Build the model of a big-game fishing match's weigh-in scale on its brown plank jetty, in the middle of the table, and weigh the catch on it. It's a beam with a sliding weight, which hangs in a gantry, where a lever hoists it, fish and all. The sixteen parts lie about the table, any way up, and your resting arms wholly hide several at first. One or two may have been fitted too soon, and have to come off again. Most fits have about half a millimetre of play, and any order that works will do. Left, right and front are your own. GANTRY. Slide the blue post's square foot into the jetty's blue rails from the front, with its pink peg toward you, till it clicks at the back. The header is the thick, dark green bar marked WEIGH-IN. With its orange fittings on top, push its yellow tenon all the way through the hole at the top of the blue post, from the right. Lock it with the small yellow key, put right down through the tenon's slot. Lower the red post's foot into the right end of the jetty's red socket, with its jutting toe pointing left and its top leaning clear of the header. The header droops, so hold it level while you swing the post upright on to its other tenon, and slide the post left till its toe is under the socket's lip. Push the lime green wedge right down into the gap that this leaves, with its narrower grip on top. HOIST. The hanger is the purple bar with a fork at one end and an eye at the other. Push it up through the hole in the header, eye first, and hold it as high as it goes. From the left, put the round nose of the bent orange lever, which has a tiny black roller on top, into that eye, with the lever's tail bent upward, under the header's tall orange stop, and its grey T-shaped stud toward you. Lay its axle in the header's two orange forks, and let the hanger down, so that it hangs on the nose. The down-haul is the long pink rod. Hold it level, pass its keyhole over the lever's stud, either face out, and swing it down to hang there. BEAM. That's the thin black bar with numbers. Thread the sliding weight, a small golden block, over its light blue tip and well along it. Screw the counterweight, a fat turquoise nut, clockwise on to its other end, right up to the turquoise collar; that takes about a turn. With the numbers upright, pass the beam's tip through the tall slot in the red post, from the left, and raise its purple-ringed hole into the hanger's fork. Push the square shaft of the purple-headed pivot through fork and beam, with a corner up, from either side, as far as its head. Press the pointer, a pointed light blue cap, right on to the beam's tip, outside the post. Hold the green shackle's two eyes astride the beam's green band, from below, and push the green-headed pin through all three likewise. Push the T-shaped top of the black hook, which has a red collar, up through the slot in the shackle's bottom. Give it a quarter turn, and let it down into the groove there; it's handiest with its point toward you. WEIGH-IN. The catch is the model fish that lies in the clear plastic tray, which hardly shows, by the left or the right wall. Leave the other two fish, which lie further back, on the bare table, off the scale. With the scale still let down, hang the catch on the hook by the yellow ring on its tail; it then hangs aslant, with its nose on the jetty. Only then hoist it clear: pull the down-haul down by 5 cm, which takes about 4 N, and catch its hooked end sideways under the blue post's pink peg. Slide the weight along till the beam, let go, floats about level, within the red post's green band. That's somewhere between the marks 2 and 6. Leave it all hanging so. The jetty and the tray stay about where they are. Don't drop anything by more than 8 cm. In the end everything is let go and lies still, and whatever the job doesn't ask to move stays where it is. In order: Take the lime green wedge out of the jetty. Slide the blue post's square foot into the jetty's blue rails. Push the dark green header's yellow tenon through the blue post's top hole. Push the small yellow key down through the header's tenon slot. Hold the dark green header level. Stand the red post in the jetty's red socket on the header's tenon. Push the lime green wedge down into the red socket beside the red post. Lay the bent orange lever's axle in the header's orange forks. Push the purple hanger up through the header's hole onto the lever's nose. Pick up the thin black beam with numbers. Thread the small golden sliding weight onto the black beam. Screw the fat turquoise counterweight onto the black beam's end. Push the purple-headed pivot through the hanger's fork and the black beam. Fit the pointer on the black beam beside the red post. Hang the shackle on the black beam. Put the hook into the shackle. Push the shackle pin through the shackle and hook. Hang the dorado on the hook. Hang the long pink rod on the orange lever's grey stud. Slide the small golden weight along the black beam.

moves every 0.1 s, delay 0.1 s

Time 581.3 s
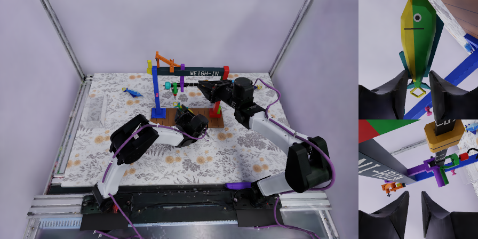C555 R524651403441520578488594467019 L507695404495538592430565470031

L503485505505498496490
L503485505504498496490
L502486505504498496490
L502487505504498497490
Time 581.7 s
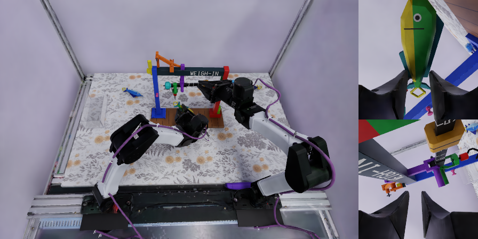C555 R524651403441520578488594467019 L508694404496537593431566470031

L500490503503498498490
L499494502
L499498500
hold
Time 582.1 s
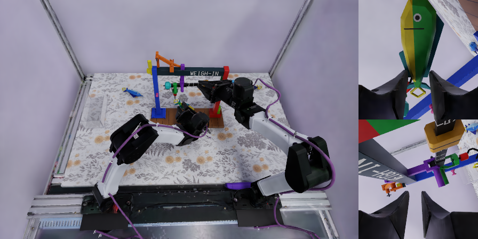C555 R524651403441520578488594467019 L508692405495534594433569471031

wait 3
L500501501499501499490
L500501502499502499490
L500501503498503498490
L500502504498504498490
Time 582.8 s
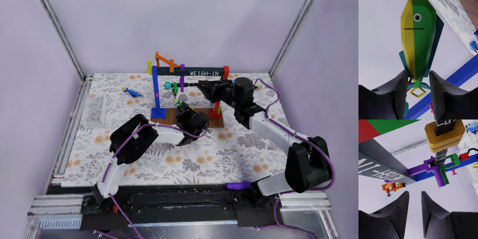C555 R524651403441520579488594467019 L507692406494534594433569471031

L501502504498505498490
L503502503498505498490
L504502502498504499490
L504503501498504499490
